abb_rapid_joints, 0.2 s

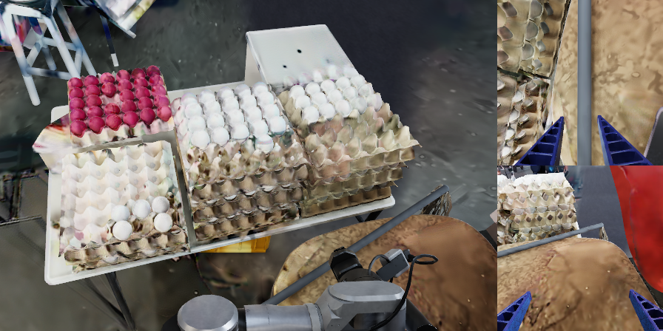R joints 42 -55 -7 -133 -23 2 -65, 334 -318 272, 92 26 -29, 26 -97 -3, 103. L joints -59 25 -66 -95 13 82 63, 472 10 165, 66 -4 -75, -63 -57 -53, 38. Camera 126 224 953, 60 2 -80, 12 -99 6
T_ROB_R: MoveAbsJ [42.4,-54.5,-6.9,-133.0,-22.9,1.7,-64.9], vmax, fine, tool0;
T_ROB_R: g_MoveTo 103.4;
T_ROB_L: MoveAbsJ [-59.3,24.6,-66.0,-95.0,13.4,82.2,63.2], vmax, fine, tool0;
T_ROB_L: g_MoveTo 37.6;

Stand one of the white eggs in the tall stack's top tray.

T_ROB_L: MoveAbsJ [-57.3,28.4,-64.3,-102.3,12.8,86.1,59.9], vmax, fine, tool0;
T_ROB_L: g_MoveTo 38.3;
